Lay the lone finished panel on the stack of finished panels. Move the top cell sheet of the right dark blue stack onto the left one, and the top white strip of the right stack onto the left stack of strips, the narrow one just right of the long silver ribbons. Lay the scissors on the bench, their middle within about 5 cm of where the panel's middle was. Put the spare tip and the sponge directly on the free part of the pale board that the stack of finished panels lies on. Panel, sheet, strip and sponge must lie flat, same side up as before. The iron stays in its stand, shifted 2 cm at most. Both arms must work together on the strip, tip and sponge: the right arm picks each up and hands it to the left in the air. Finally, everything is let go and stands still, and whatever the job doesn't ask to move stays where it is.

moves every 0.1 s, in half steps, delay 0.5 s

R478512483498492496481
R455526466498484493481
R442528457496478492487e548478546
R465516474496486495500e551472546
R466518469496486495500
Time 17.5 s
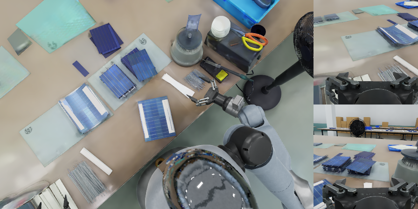C575 R546763346420526555556498583103e633722222 L399768223476556580595498530103e502743143

R454528461498482493500
R444530458496480492500
R464516475498488496500e518500533
R462514474498486496500e516502535
R453526462496482492500
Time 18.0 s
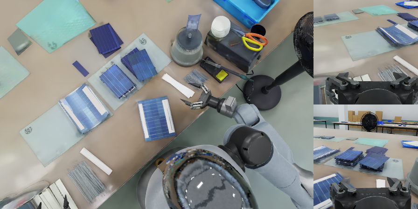C575 R537769339416533543545497589085e639720229 L399768223476556580595498530103e502743143

R444530458496480492500
R465514474498488496500
R466516475498486496500
R455526464496482492500
R449528462496480492500
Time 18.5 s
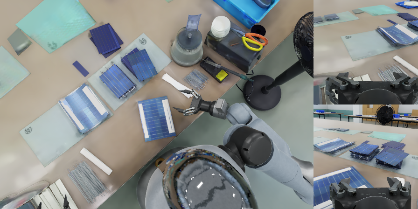C575 R526776330413539529531497595085e642721237 L399768223476556580595498530103e502743143

R465518474498488496500
R472516481498490496500
R473518480496490495500
R473514482498490496500
R479512484500492497500
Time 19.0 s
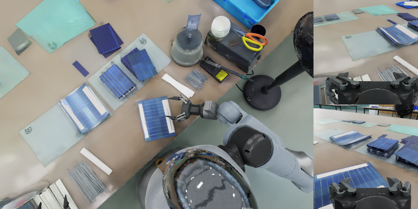C575 R515782321412545515516499599085e643726246 L399768223476556580595498530103e502743143

R485510486500494497500
R488510489498494499500
R489508492
R489508494500496497500
R489508492
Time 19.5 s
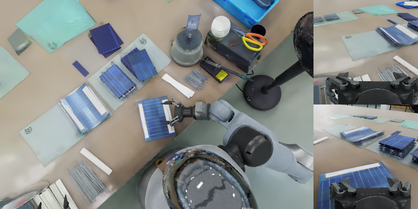C575 R508785316413548507508500600085e641730253 L399768223476556580595498530103e502743143

R489506492500496497500
R492506494
hold
hold
hold
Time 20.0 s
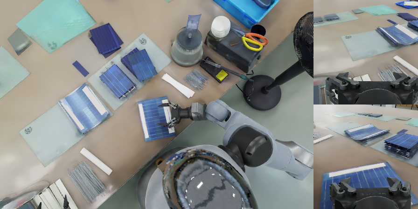C575 R506787314413550504505500600085e641732256 L399768223476556580595498530103e502743143

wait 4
R502510497
R502518497
R501522496
R500518497
R500514497
R500512497
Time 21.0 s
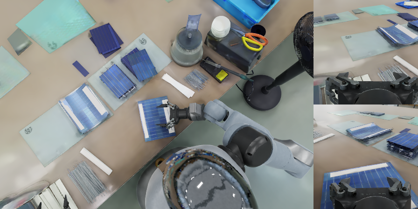C575 R505789313414551503503500600085e640733257 L399768223476556580595498530103e502743143

R500514497
R500512497
R500506500
R502506501
R502506501
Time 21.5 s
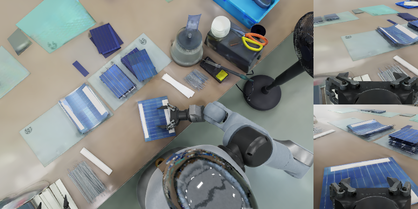C575 R505793312414551502503501600085e639733256 L399768223476556580595498530103e502743143

R503506500
R503506500
R503506500
R503506500
R503506500
R503504500
R503504500
R503504500
R503504500
R503504500
R503506500
R503508500
R503508500
R503508500
R503508500
R503508500
R504508501
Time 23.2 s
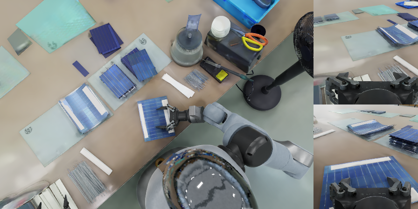C575 R505793312413550503503500600085e639733256 L399768223476556580595498530103e502743143

R504508501
R504508501
R504508501
R504508501
R504508501
R504508501
R504508501
R504508501
R515508486
R528508473
R535508464
R535508464
R533508462
R533508462
R535508464
R535508464
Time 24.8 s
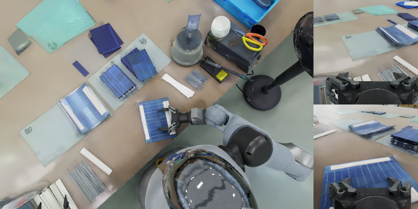C575 R509793308413549503504500600085e642729252 L399768223476556580595498530103e502743143

R524502478
R513496490
R511472496506498499460
R512448494514496501460
R514452491526494505460
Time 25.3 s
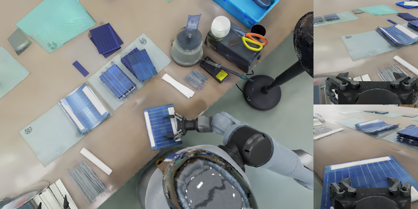C575 R515793300413549503504500600085e645722246 L399768223476556580595498530103e502743143

R515470486532492507474
R520488483534492505485
R524492485536492505494
R525494484534492505500
R525496484534494505500
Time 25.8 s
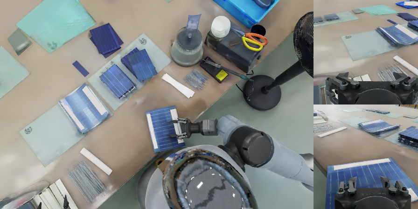C575 R519788298413549506501490599044e648714241 L399768223476556580595498530103e502743143

R525496486535494506500
R526496485534494505500
R527496488535494504500
R525496486535494504500e505480494
R525496486534494505500e513480510
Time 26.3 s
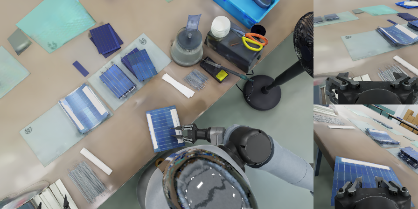C575 R525787293411543515494458590030e648705233 L399768223476556580595498530103e502743143

R524498478534490505500
R526498482534492505500
R527498488534494505500e512490517
R527498488535494504500e526488539
R526500479535492504500
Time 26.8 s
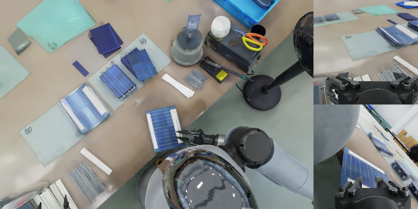C575 R532787289408533522491430571030e646701226 L399768223476556580595498530103e502743143

R526500482534492505500
R525500486535494504500e514504531
R522500491532494504500e514504531
R517500488525492504500
R515500494522496504500
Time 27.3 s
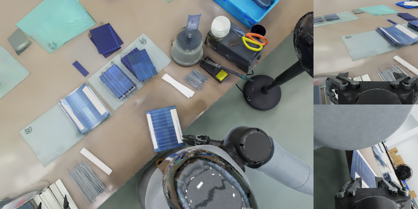C575 R540787284405521524490409541030e649699229 L399768223476556580595498530103e502743143

R507496498513498502500
R506498499512498501500
R506494499515498504500
R508496499516498502500
R510498497516496502500
